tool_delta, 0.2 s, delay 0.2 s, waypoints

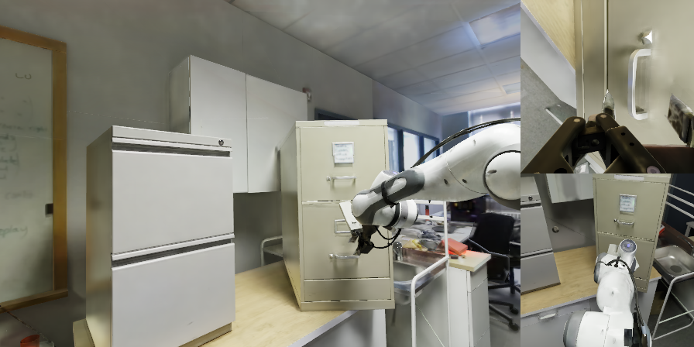R 356 262 977, -16 80 58, 0 -59 81, 53. Camera 531, 0 -3 100, 100 2 0

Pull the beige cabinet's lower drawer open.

R504500534501498498477
